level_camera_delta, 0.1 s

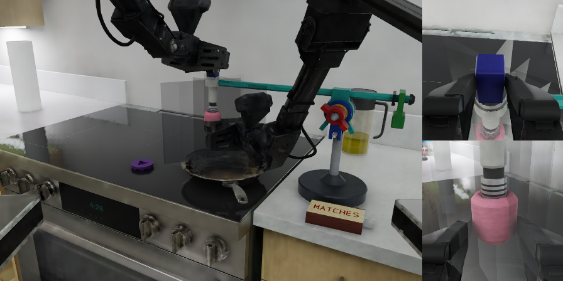R 7 259 876, -52 -12 85, 85 0 52, 39. L 2 124 875, 42 27 87, 90 0 -44, 24. Camera 397, 0 33 94, 100 0 0

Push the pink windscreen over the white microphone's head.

R500497498499500499488 L499498501500500500488
